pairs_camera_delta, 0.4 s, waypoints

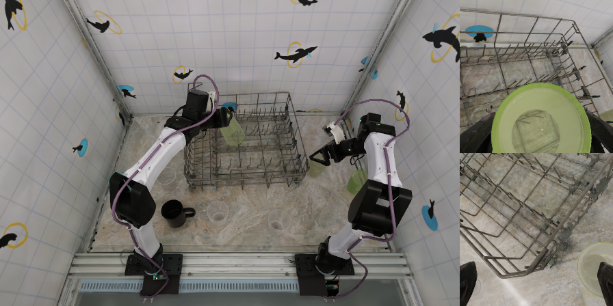R 333 -2 905, -58 15 80, 72 -36 59, 95. L -26 -139 914, 50 -25 83, 85 0 -52, 64. Camera 971, -2 -57 -82

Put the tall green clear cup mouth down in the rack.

R: position x=+46 y=+15 z=+23 rotation rx=+0.6 ry=+3.8 rz=-12.5 grip=+1 | L: position x=-7 y=-3 z=+38 rotation rx=-0.4 ry=-10.1 rz=+12.2 grip=-5
